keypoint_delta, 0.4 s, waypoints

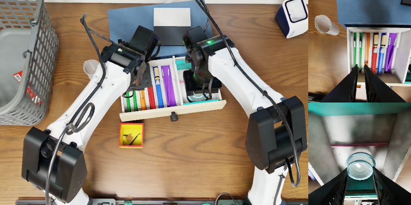R 141 806 323, 1 100 -1, 99 -1 14, 49. L -61 739 324, -4 97 25, 99 0 14, 15. Camera 898, 0 94 33, 100 0 0

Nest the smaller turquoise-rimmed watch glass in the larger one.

R501501498490500498512499501 L500500500495500499504500501
